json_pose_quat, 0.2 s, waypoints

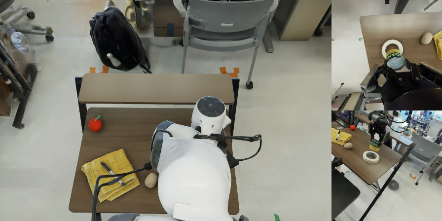R 610 -94 123, 2 -1 -100, -1 100 -2, 64. Camera 245 2 1034, 51 3 -86, 5 -100 -1
{"arm": {"position": [0.610, -0.094, 0.123], "rotation": [0.010, -0.006, 1.000, -0.008], "gripper": 0.064}}

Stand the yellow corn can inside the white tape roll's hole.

{"arm": {"position": [0.599, -0.093, 0.108], "rotation": [0.018, -0.002, 1.000, 0.001], "gripper": 0.024}}
